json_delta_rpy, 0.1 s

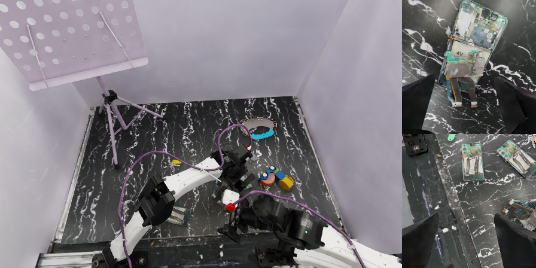R 94 -76 208, 28 83 -48, 94 -34 -3, 78. L 276 -138 53, 19 -32 -93, -80 -60 5, 88. Camera -93 -18 974, 56 0 -83, -4 -100 -3

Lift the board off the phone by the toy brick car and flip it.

{"right": {"grip": 0.83}, "left": {"position": {"x": 0.3, "y": 0.7, "z": -5.2}, "rotation": {"roll": 0.5, "pitch": 0.5, "yaw": 0.0}, "grip": 0.79}}
